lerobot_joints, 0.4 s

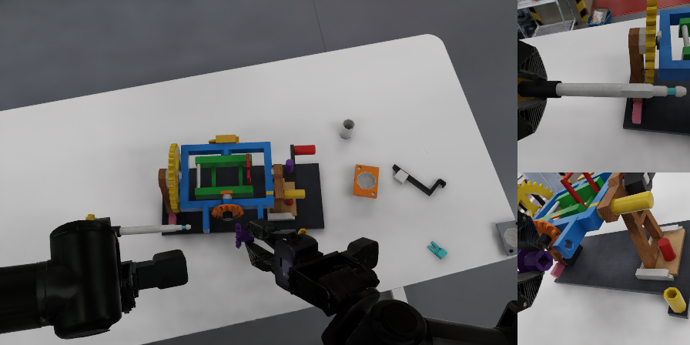R joints -17 -51 52 -147 -159 -58 -31, 393 -51 159, 57 49 -66, -79 11 -60, 22. L joints -101 43 -109 -133 83 84 38, 440 199 174, 61 12 -78, -79 8 -60, 19. Camera 149 -28 1099, 36 -7 -93, -18 -98 0
{"right_j1.pos": -17.4, "right_j2.pos": -51.2, "right_j3.pos": 52.0, "right_j4.pos": -146.8, "right_j5.pos": -159.0, "right_j6.pos": -57.9, "right_j7.pos": -31.2, "right_grip.pos": 23, "left_j1.pos": -101.5, "left_j2.pos": 42.9, "left_j3.pos": -109.3, "left_j4.pos": -132.8, "left_j5.pos": 83.0, "left_j6.pos": 84.4, "left_j7.pos": 37.5, "left_grip.pos": 20}

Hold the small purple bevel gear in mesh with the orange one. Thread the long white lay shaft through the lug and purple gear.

{"right_j1.pos": -16.5, "right_j2.pos": -50.6, "right_j3.pos": 51.0, "right_j4.pos": -146.6, "right_j5.pos": -157.3, "right_j6.pos": -57.5, "right_j7.pos": -32.7, "right_grip.pos": 10, "left_j1.pos": -106.2, "left_j2.pos": 39.2, "left_j3.pos": -116.5, "left_j4.pos": -131.2, "left_j5.pos": 81.7, "left_j6.pos": 78.8, "left_j7.pos": 35.5, "left_grip.pos": 5}
